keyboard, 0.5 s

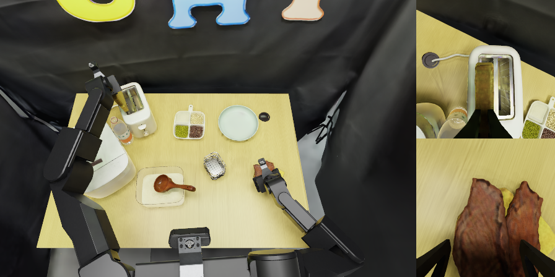R 260 1098 316, -4 89 46, 92 -14 36, 72. L -396 850 621, -8 84 54, 90 -17 40, 6. Camera 1149, 0 91 42, 100 0 0

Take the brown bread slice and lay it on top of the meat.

R> a85 r85 w12 i25 q7 l4 x27 L> d112 r28 s58 k5 e11 l13
